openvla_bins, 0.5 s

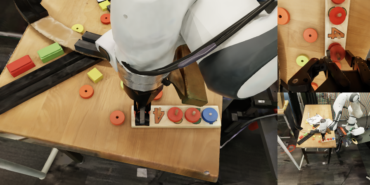R 7 39 534, 0 46 89, -1 89 -46, 35. Camera 544, 0 -46 -89

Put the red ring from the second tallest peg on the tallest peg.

130 131 134 128 128 128 61
